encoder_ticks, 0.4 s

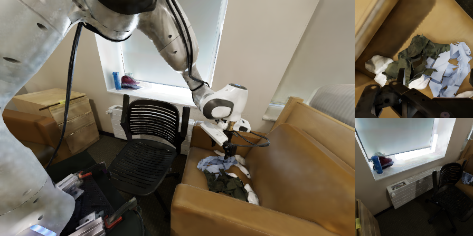R joints -2 42 -24 -104 28 145 -17, 598 -276 25, 5 -3 -100, 45 89 0, 88. Camera 98 -358 458, 70 52 -48, 62 -78 7
2023,2525,1781,864,2369,3693,1856,88

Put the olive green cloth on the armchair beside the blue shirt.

2023,2520,1780,862,2367,3688,1854,88
